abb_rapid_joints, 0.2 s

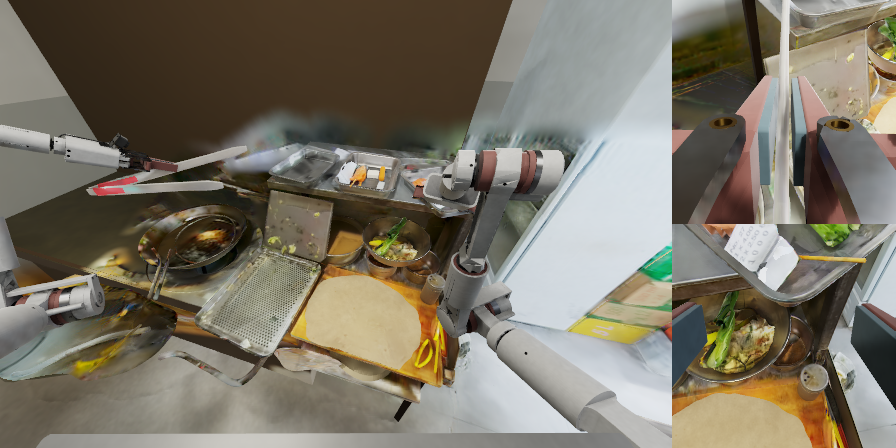R joints 157 -103 -106 -112 -39 133 11, 585 -266 472, 71 -36 -61, -47 -88 -2, 72. L joints -140 -62 80 -97 -68 101 25, 713 462 513, 60 -62 -50, -72 -69 -1, 7. Torso joints 615. Base. Head 0 38. Camera 112 -1 782, 78 0 -62, 0 -100 0
T_ROB_R: MoveAbsJ [157.0,-103.2,-105.5,-112.1,-39.2,133.1,10.8], vmax, fine, tool0;
T_ROB_R: g_MoveTo 71.7;
T_ROB_L: MoveAbsJ [-139.8,-61.5,80.4,-97.2,-67.8,101.5,25.4], vmax, fine, tool0;
T_ROB_L: g_MoveTo 7.0;
Set_torso [615.2];
Set_base [0.0,0.0,0.0];
Set_head [0.0,38.0];

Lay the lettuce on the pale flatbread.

T_ROB_R: MoveAbsJ [160.2,-102.6,-104.8,-111.3,-40.2,135.7,8.3], vmax, fine, tool0;
T_ROB_R: g_MoveTo 78.0;
T_ROB_L: g_MoveTo 0.0;
Set_base [-0.1,0.0,0.0];
Set_head [0.0,37.8];
